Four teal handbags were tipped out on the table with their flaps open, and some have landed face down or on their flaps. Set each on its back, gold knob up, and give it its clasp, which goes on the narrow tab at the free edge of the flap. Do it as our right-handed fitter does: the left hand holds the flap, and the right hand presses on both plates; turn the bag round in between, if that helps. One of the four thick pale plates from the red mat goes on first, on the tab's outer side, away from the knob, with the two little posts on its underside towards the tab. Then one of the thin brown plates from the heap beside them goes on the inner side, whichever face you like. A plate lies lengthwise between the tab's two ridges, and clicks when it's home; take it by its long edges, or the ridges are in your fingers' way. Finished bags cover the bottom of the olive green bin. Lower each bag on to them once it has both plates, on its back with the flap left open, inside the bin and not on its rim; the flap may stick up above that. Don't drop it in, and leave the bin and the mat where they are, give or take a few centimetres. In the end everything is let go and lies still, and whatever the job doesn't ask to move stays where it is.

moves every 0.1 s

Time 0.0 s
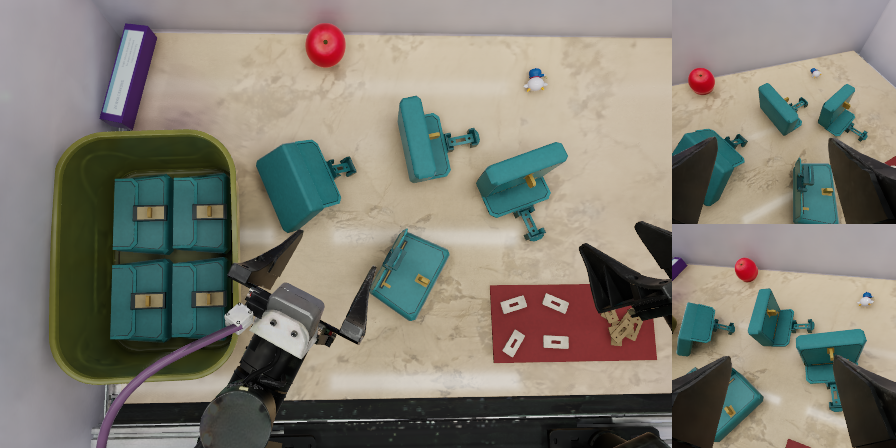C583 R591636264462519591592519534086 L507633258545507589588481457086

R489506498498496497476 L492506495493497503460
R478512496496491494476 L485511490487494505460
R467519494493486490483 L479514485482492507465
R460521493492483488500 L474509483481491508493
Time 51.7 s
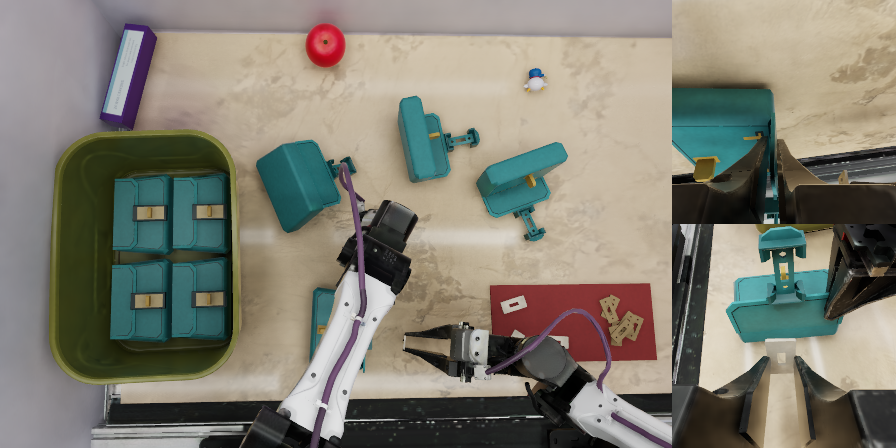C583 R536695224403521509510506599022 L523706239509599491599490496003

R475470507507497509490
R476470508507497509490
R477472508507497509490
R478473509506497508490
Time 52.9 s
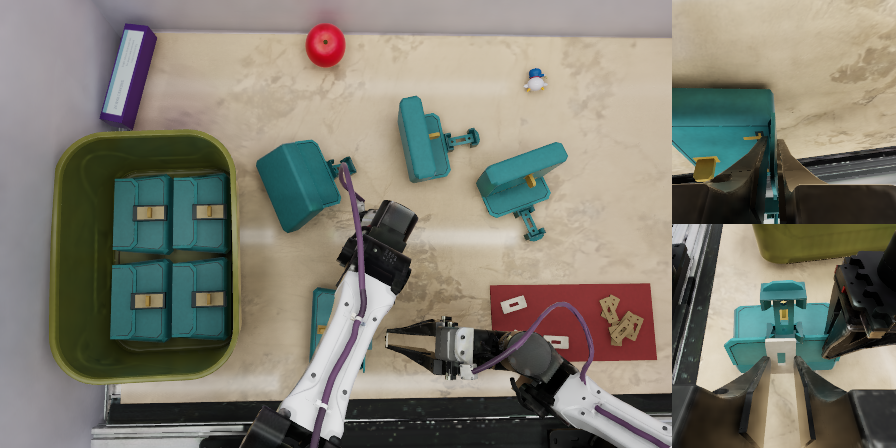C583 R528690225401516506506502600022 L523706239509599491599490496003

R497490501502500503490
R499496500
hold
hold
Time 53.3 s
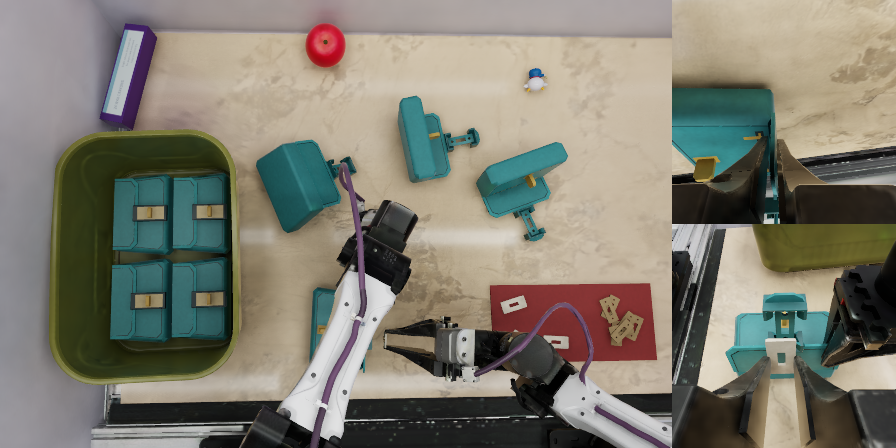C583 R528688225401513505506501600022 L523706239509599491599490496003

hold
hold
R501498501
hold
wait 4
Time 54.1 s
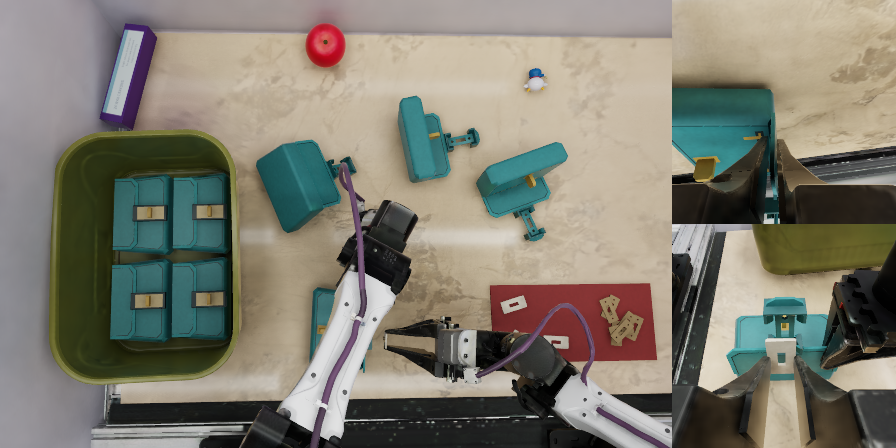C583 R528687225401512506506500600022 L523706239509599491599490496003

R500503500
R500503500
R500503500
R496502502
R493501503
R492501504
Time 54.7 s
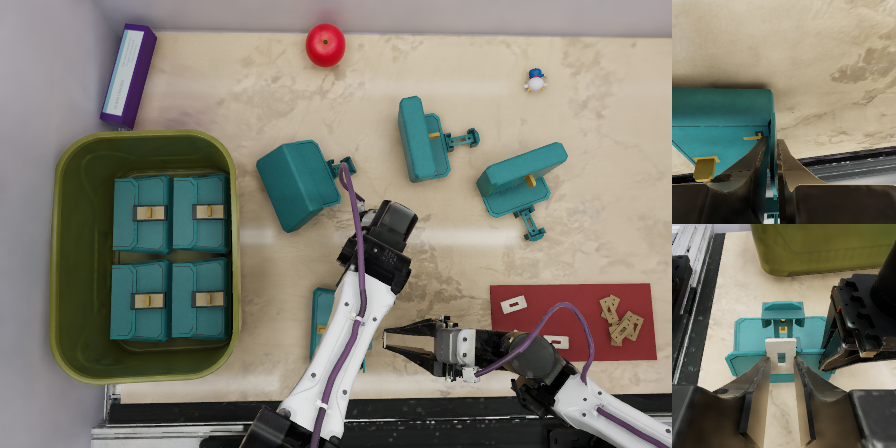C583 R527686226401512506506500600022 L523706239509599491599490496003

R491504502
R491509501
R493512500
R493513501
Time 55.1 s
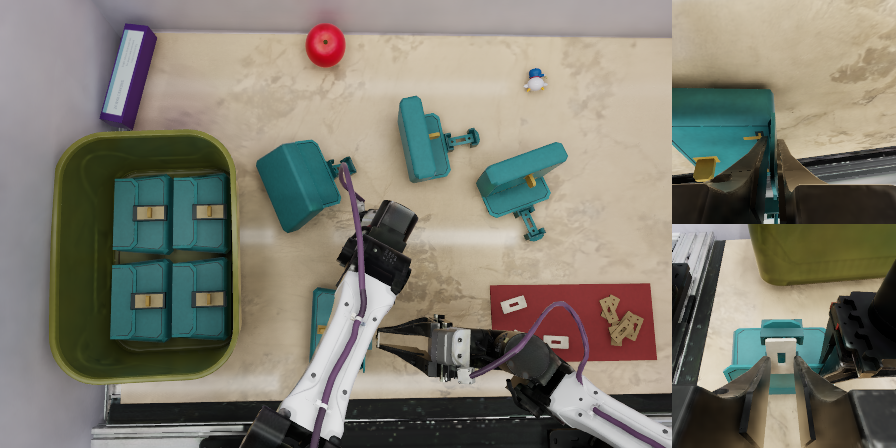C583 R524685226401511505505499600022 L523706239509599491599490496003

R493513501
R494512501
R495512500
R498512500
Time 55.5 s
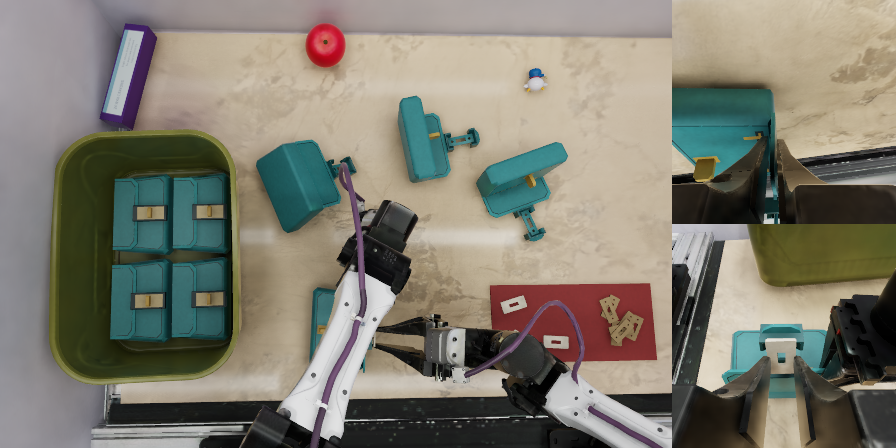C583 R523685226401511506505499600022 L523706239509599491599490496003

R499512500
R499512500
R499511500
R499510500
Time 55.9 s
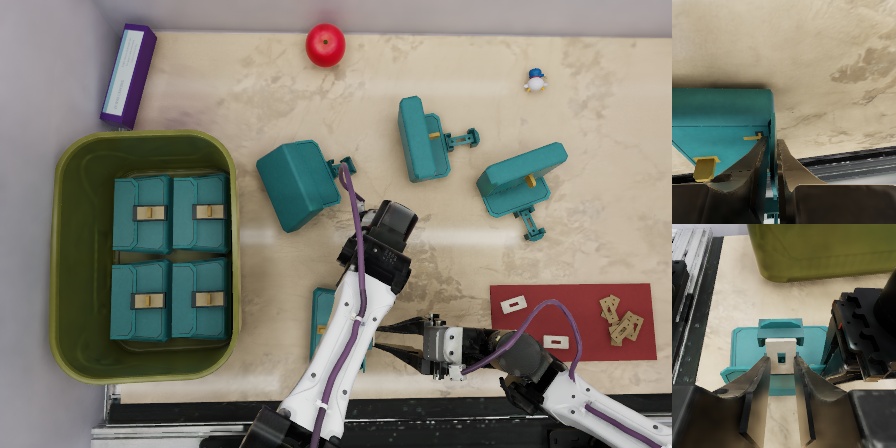C583 R523687226401512506506500600022 L523706239509599491599490496003

R499505500
hold
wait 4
R499500499
R498500499
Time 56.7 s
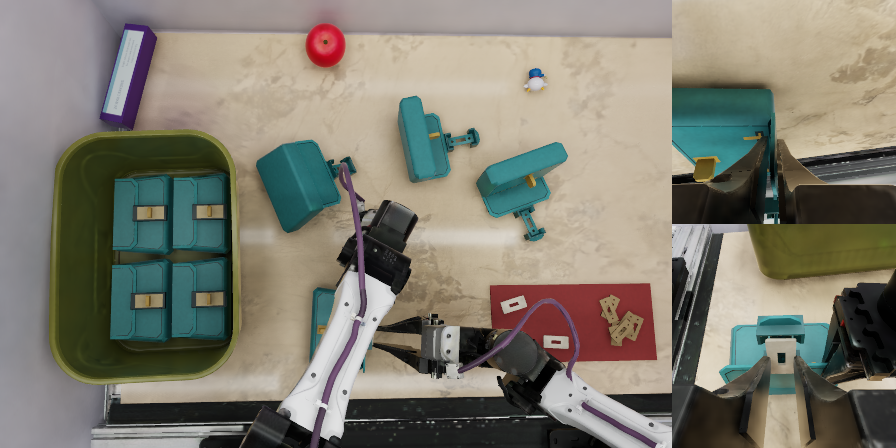C583 R522688226401513505506501600022 L523706239509599491599490496003

R496500499
R495501499501500501490
R494501500
R493500500
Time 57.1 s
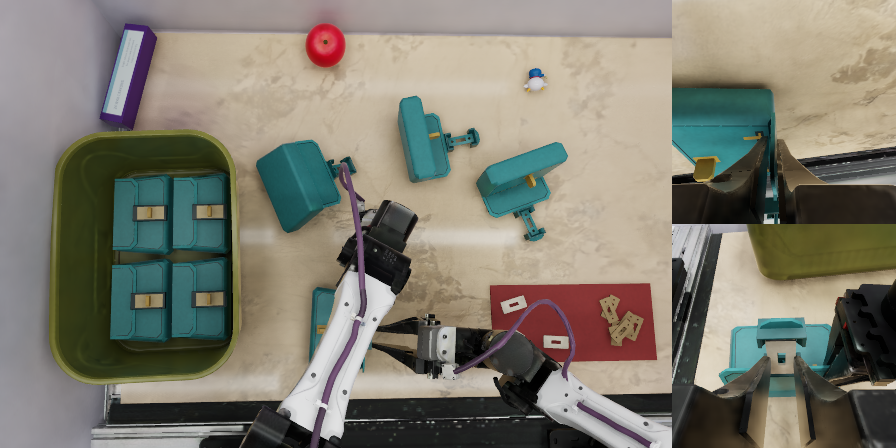C583 R521688226401513506506500600022 L523706239509599491599491496003

R492496500501501503490
R492494500502501504490
R494500498498501502490
R494506496493501499490
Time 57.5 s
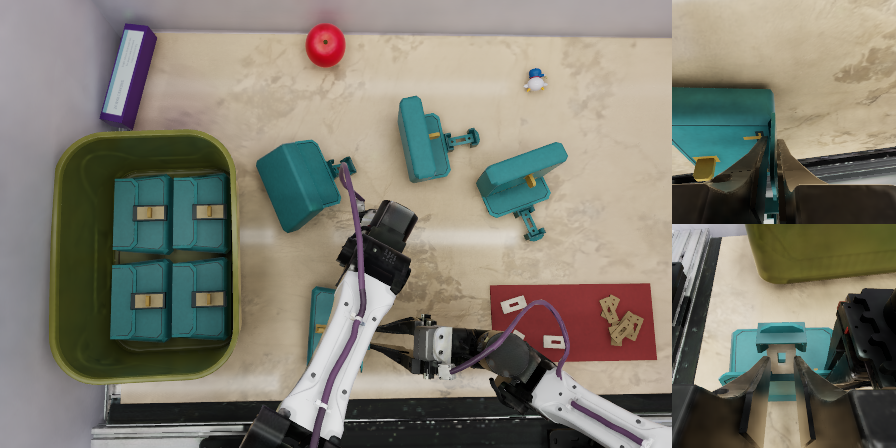C583 R520688226401512506506500600022 L523706239508599491599491495003

R492499497498501501490 L502499499
R489492499504500504490 L503499498
R490495499506500503490 L504499498
R491499499506500501490 L505499499
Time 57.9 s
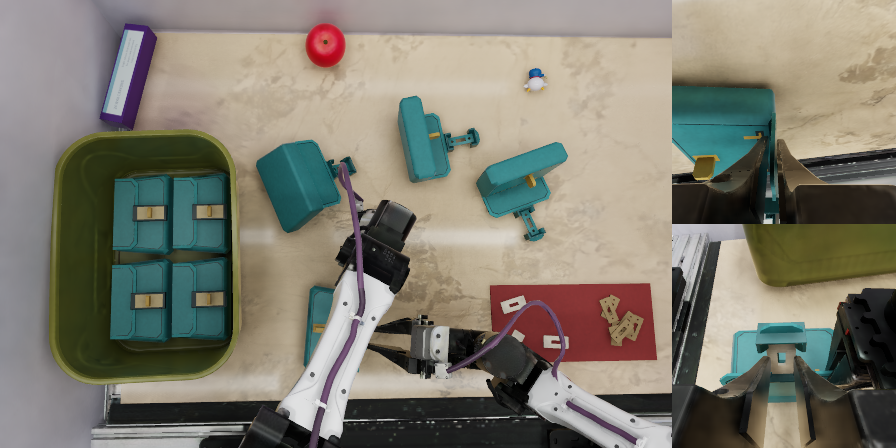C583 R518688226401511507508502600022 L522706239507599491600493494003

R493502499505500499490 L505499499
R493504499505499498490 L506499498500499497498
R493501498503499500490 L507499498499499497498
R492498497500500501490 L507499498499499497498
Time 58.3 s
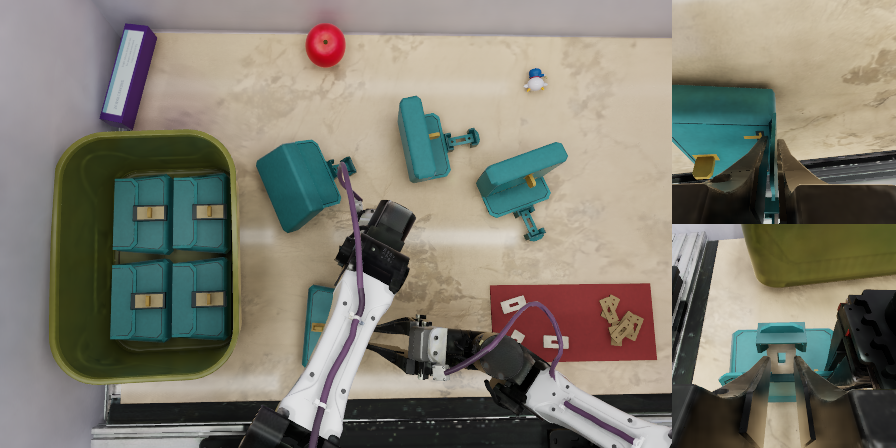C583 R518688227401511508508500600022 L521706240506599492600494494003

R493498497 L508499498499499497498
R493498497 L508499498499499497498
R493498497 L508499498499498496498
R494498497 L508499498499498496498
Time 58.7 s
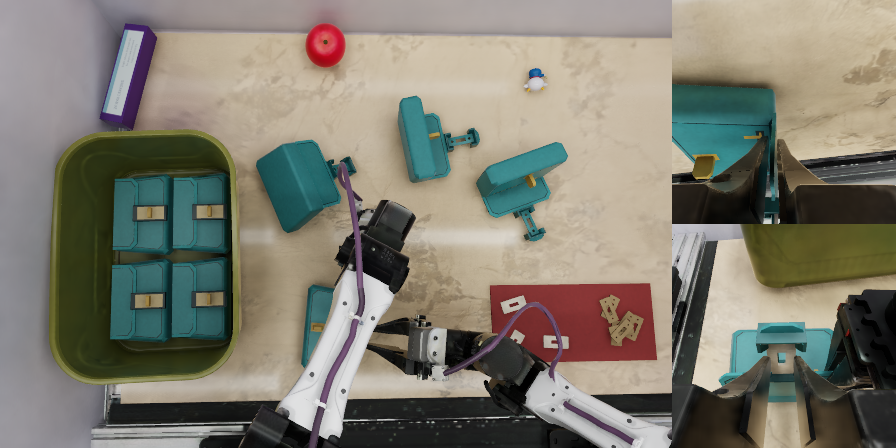C583 R518688226401511509509500600022 L521706240506599491600494494003

R494498497 L508499498499498496498
R494498497 L508499498499498496498
R494498497 L508499498499498496498
R494498497 L508499498499498496498
R494498497 L508499498499498496498
R494498497 L508499498499499497498
R494498497 L508499498499499497498
R494498497 L508499498499499497498
R494498497 L508499498499499497498
R494498497501499501514 L508499498499499497498
R494498497501499501511 L508499498499499497498
R494498497500499501510 L508499498499499497498
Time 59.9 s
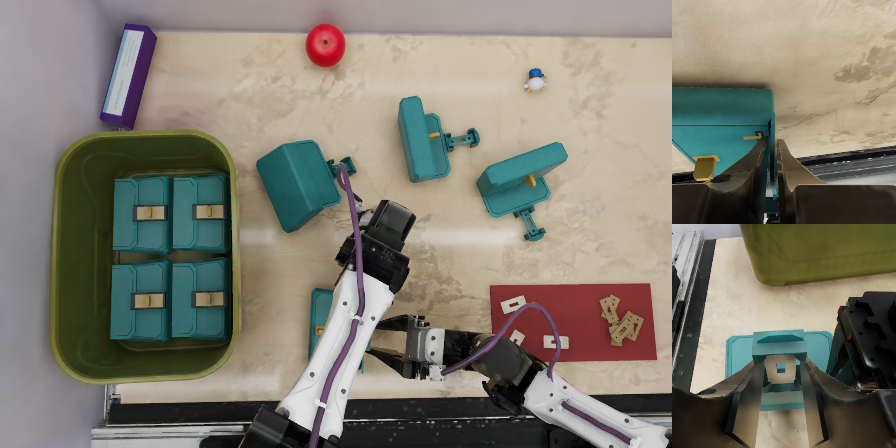C583 R517689226401512509509501600032 L523706239510599490599490497003

R495496498
R497493500 L496500502502502502498
R497493499502499502500 L496500502502502502498
R497493499502499502500 L497500502502502502498
R497493499502499502500 L497500502502502502498
R509492498502499502500 L497500501502502502498
R521491497502499502500 L497500502502502502498
R536491496502499502500 L497500502502502502498
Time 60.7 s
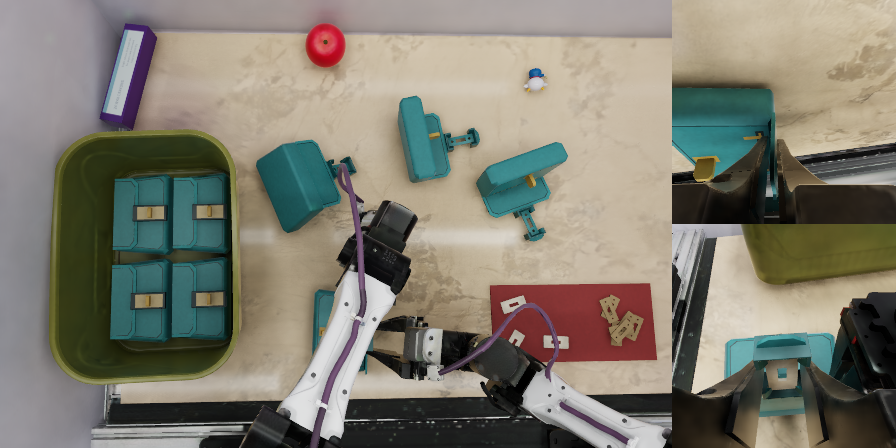C583 R518690225401512508509501600032 L525706239511599490599489497003

R550490494 L496500502
R553490496 L493500503
R554497498500503499500 L491500503
R553505497499505497500 L491500502
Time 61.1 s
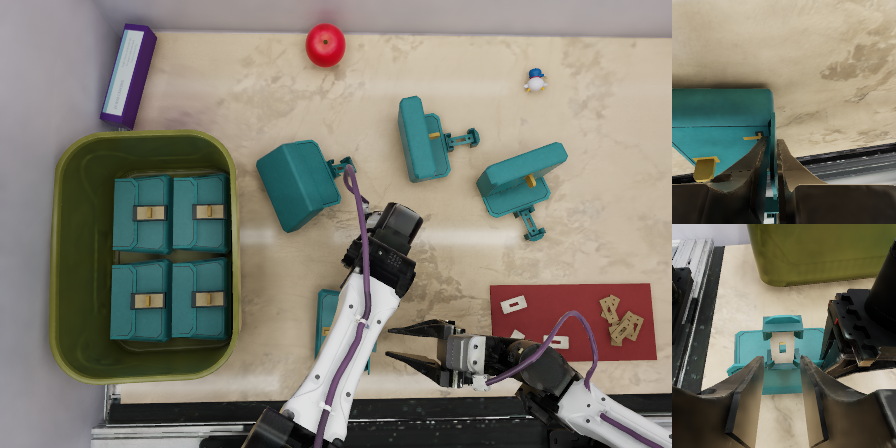C583 R529683225401507509509499600032 L526706239511599491599489496003

R557512497495509491500 L492500501
R560516499493513487500 L494500501
R553519500492513486500 L494500500
R555528501488515482500 L499500499499508501498
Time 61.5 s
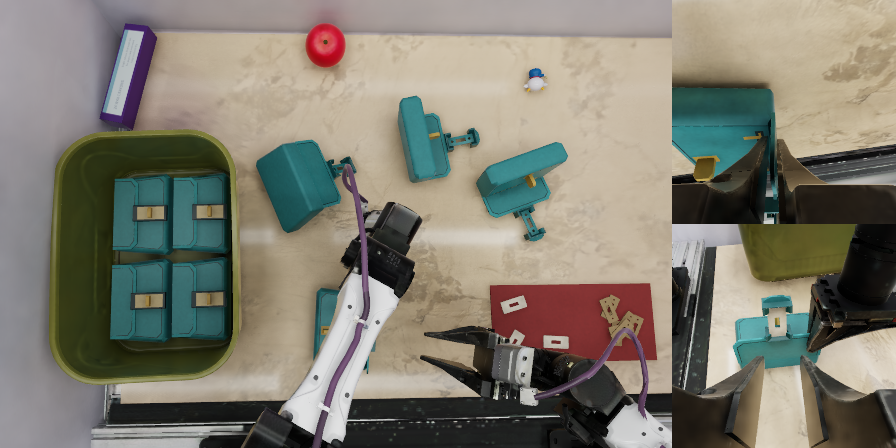C583 R542677224402508517516498599032 L525706239510599491599489496003

R558541503484517477500 L504499498499516502498
R552547502483516478500 L506498498499516502498
R556548500483517477500 L510498499500520502498
R558552498481517475500 L514500497499524502498
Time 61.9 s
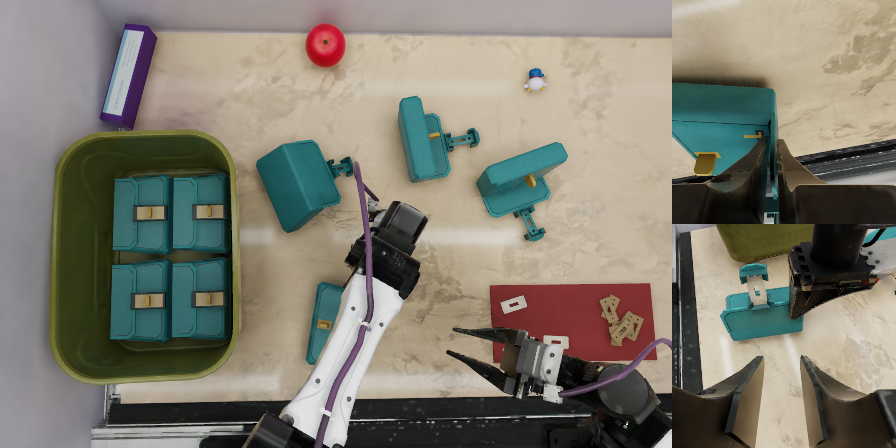C583 R552677227406520528529502596032 L525704239508599493598490483003

R551552498483514477500 L512503497498520502498
R540546496486511482500 L510506497497514502498
R542543496485512481500 L509506495497515502498
R551540498483515479500 L511505495497520503498
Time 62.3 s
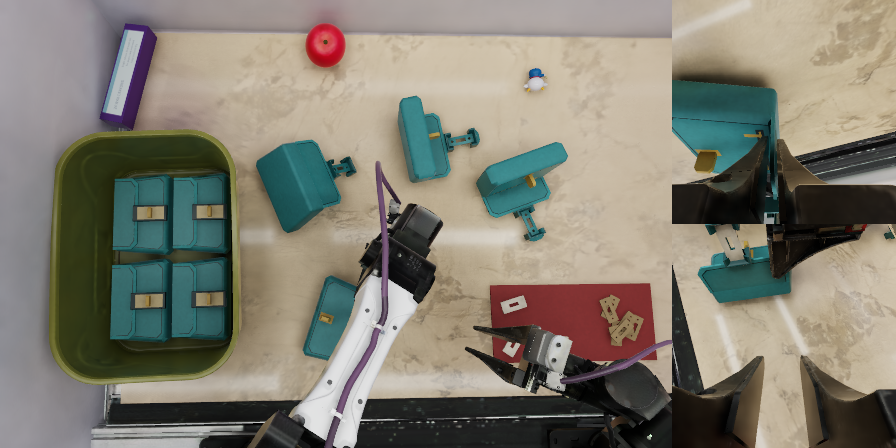C583 R561683227413535535540507592032 L527703239507599492594491468003

R547532499486514482500 L512505495497519503498
R550526500487515482500 L514506493498522503498
R553529498485516480500 L513507492497524503498
R547531497486514482500 L510507493497519503498
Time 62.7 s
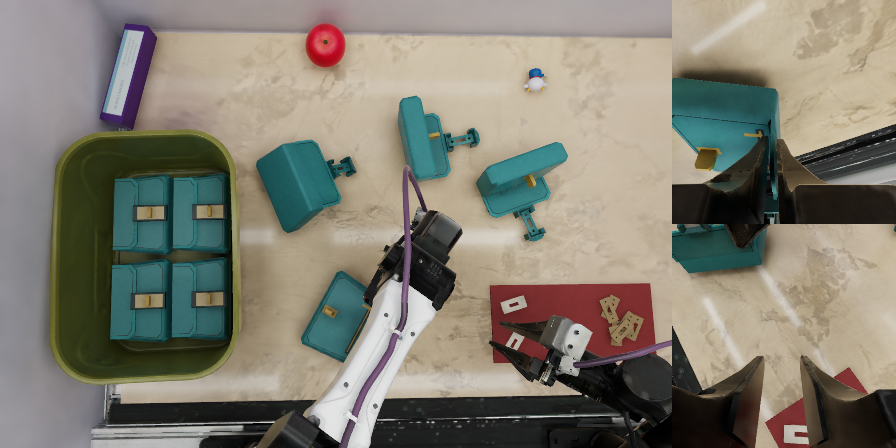C583 R572685230423547543552508585032 L530703237504600492586493450003

R551529496484515481500 L512507493498521503498
R553530493483515480500 L511507492498523503498
R561529495481518478500 L512506490498527503498
R564528493480519478500 L514506489499530503498
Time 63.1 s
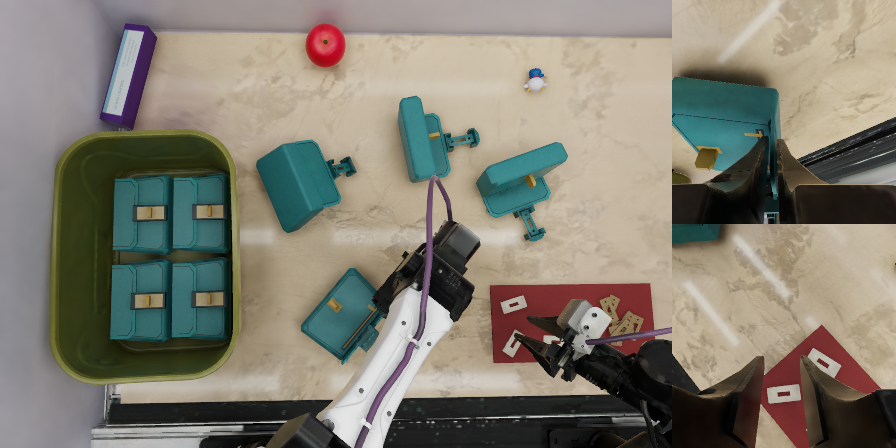C583 R584686232437561548565507575032 L532703235501600492574494433003

R565529490478519478500 L513507488499531504498
R565531487476520478500 L512507488499531504498
R565531485475519479500 L510507488499531504498
R564529484474519480500 L509507487499530504498
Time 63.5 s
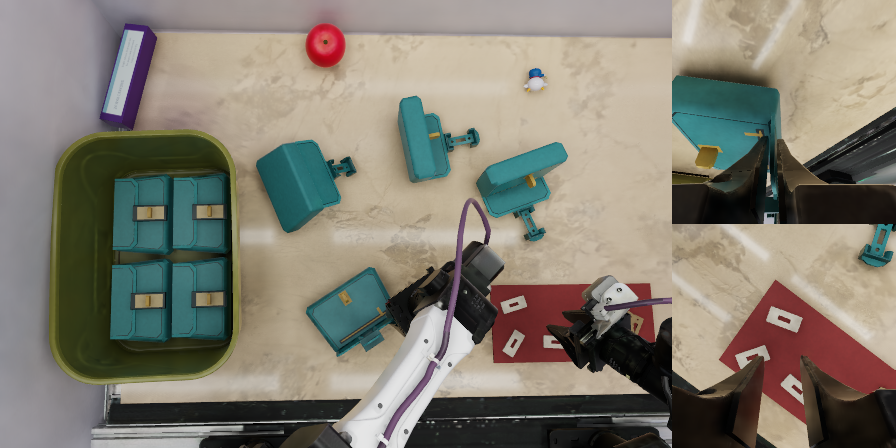C583 R599689235458577548580506560032 L535703232497600495552497415003

R564528482474518481500 L507507486499530503498
R562524481474518482500 L505507484500531503498
R561523480473517484500 L503506483500531503498
R560521479472517485500 L504503485501531502498
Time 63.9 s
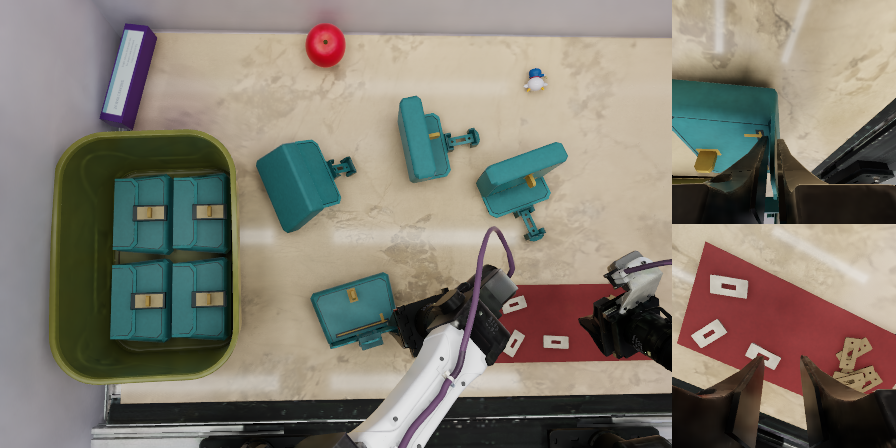C583 R615692237477589540590503543032 L535705228492600495526497404003

R560521478470516486500 L506499487502531500498
R558519475470515487500 L506498486502531499498
R542516473475510491500 L504499489502523499498
R541517471475510492500 L503499490501522499498
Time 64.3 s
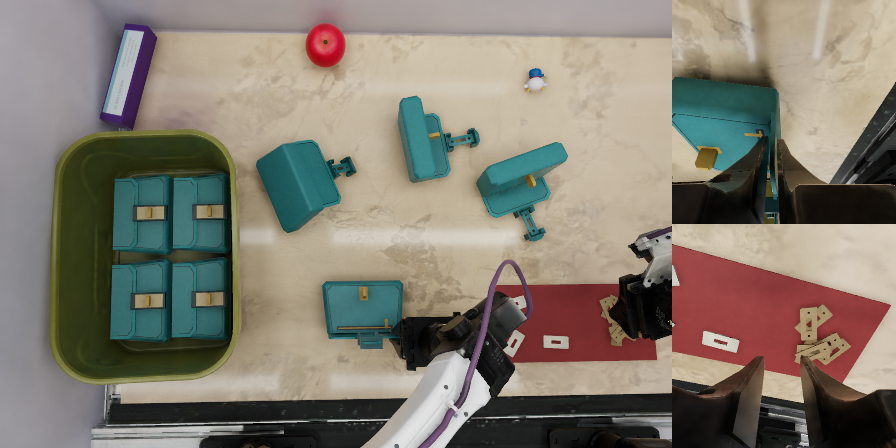C583 R629695239492596525596501529032 L535704224492600499500499400003

R542517471474510493500 L503500490502523500498
R538516472476509494500 L503501491501519500498
R532527472478507496500 L504501490502520500498
R523536469480505497500 L504501491501520499498
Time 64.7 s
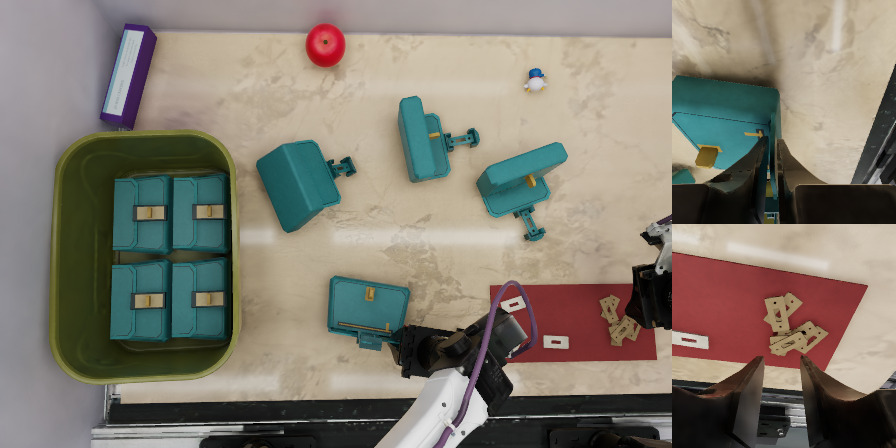C583 R638700239498599513598499521032 L535704222492600501483500402003

R520539470481504498500 L501501491501520500498
R516533472484504499500 L502500489502523499498
R510522470487502499500 L501500488502526499498
R506513470489502500500 L500501487502529499498
